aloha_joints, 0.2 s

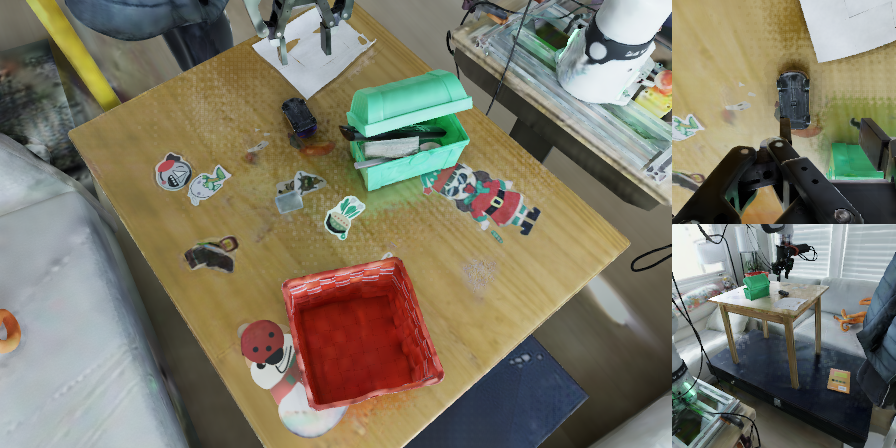R joints 12 16 -34 -93 22 108 -99, 631 -154 108, 11 18 -98, -95 31 -5, 54. Camera 893 242 548, -28 -35 -89, -78 62 0
[0.204, 0.277, -0.594, -1.619, 0.391, 1.882, -1.735, 0.62]

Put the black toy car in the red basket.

[0.177, 0.397, -0.577, -1.524, 0.450, 1.841, -1.717, 0.62]
